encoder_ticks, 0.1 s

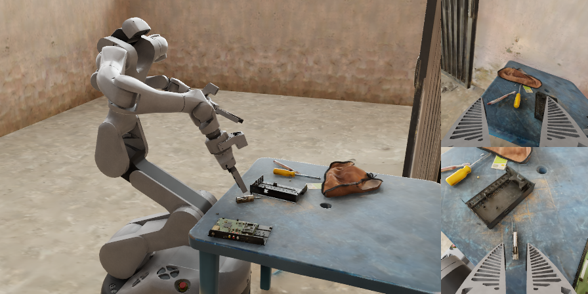R joints 10 -63 -100 -124 111 -42 -39, 482 -105 69, 36 25 -90, 56 -83 0, 43. L joints 142 -18 -10 -168 -17 31 -12, 352 262 212, 93 0 -37, 12 -95 30, 119. Camera 956 -1671 824, -32 88 -34, 94 34 0
2160,1329,914,634,3309,1567,1601,43,3662,1840,1937,135,1858,2404,1915,119

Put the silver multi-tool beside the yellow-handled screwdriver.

2158,1330,915,641,3303,1564,1610,43,3662,1840,1937,135,1858,2404,1915,119
